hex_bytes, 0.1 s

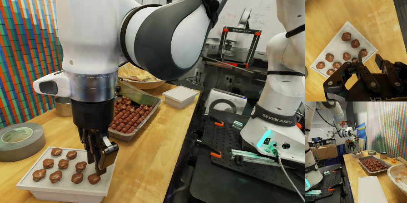R -93 299 273, 1 100 -3, 67 -2 -74, 35. Camera 417, 5 44 90, 99 -11 0

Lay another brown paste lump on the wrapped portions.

8008008008038087F395C
